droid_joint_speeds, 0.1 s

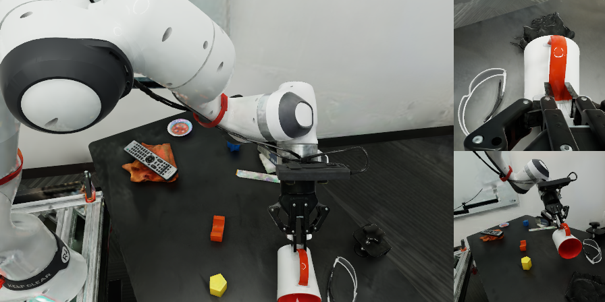R joints -2 28 12 -110 -54 104 -39, 557 -87 144, -14 -75 -65, -98 19 0, 17. Camera 342 -359 784, 14 66 -74, 98 -20 0

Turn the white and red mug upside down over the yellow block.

[-0.03, -0.05, 0.01, -0.05, 0.04, 0.04, 0.00, 1.00]
